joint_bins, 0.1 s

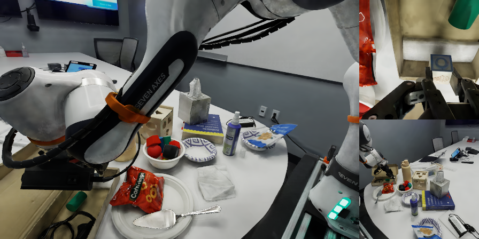R joints 46 46 2 -88 -37 125 115, 534 433 60, 30 -35 -89, 71 70 -4, 29. Camera 75 565 446, 63 -65 -43, -70 -71 6

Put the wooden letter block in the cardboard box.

128 129 128 129 128 128 128 0
